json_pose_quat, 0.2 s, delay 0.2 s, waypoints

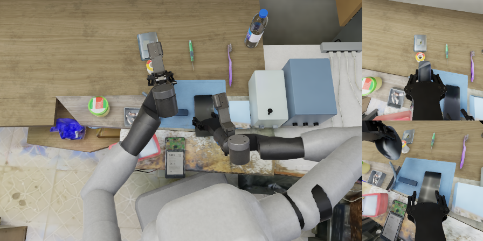R 354 -165 53, 67 9 -74, -6 -98 -17, 64. L 537 -66 124, 64 -11 -76, -17 -99 0, 39. Camera 94 22 1142, 25 -9 -96, -35 -93 0
{"right": {"position": [0.354, -0.165, 0.053], "rotation": [0.070, -0.929, 0.060, -0.357], "gripper": 0.064}, "left": {"position": [0.537, -0.066, 0.124], "rotation": [0.028, 0.935, -0.080, 0.344], "gripper": 0.039}}

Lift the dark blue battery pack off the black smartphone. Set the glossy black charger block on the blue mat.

{"right": {"position": [0.343, -0.177, 0.051], "rotation": [0.044, -0.924, 0.155, -0.347], "gripper": 0.066}, "left": {"position": [0.506, -0.111, 0.110], "rotation": [0.048, 0.929, -0.138, 0.339], "gripper": 0.000}}
